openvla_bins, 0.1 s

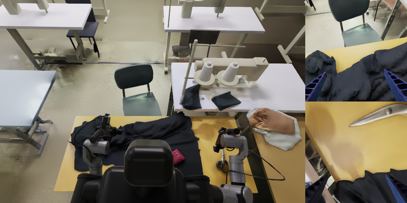R 452 268 1218, 10 20 98, -37 92 -14, 103. L -267 161 1163, 10 -30 95, 99 12 -7, 103. Camera 1297, 1 -56 -83

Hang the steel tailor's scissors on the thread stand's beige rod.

133 134 129 124 134 152 255 128 128 128 128 128 128 255
